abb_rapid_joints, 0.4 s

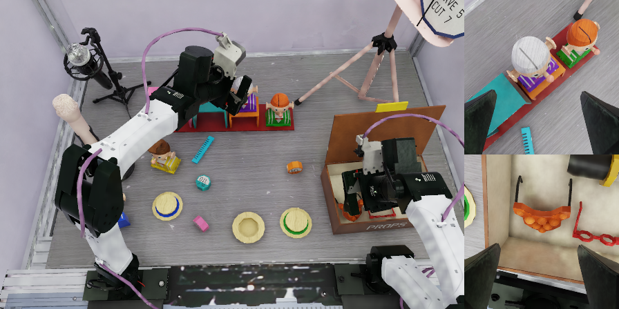R joints 2 49 37 -54 -10 -7, 164 -276 99, 39 19 -90, 21 -97 -11, 79. L joints -29 100 82 -9 10 9, 443 33 212, 67 -56 -48, -66 -75 -5, 85. Camera -167 13 957, 49 3 -87, -2 -100 -4
T_ROB_R: MoveAbsJ [1.7,49.1,37.1,-54.0,-10.0,-7.3], vmax, fine, tool0;
T_ROB_R: g_MoveTo 79.2;
T_ROB_L: MoveAbsJ [-29.1,100.3,81.7,-9.4,9.5,8.8], vmax, fine, tool0;
T_ROB_L: g_MoveTo 85.4;

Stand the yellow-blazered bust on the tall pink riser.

T_ROB_R: MoveAbsJ [1.8,48.9,36.7,-52.2,-9.2,-6.3], vmax, fine, tool0;
T_ROB_R: g_MoveTo 78.9;
T_ROB_L: MoveAbsJ [-30.0,86.8,68.4,-8.4,-1.3,1.9], vmax, fine, tool0;
T_ROB_L: g_MoveTo 86.4;
